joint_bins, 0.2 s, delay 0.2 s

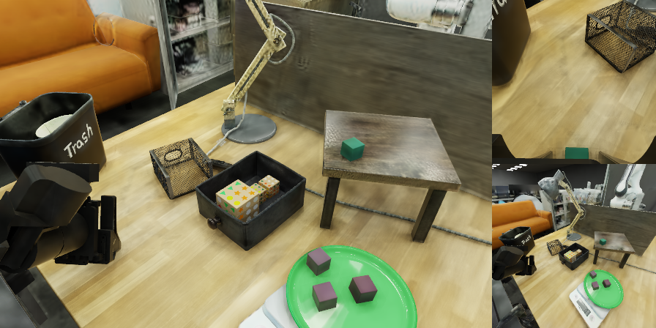R joints -11 109 11 52 -34 -32, 267 25 18, 66 44 -61, 56 -83 1, 55. Camera 143 -405 468, 61 51 -60, 63 -78 -2

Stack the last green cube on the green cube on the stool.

129 128 128 128 129 129 182
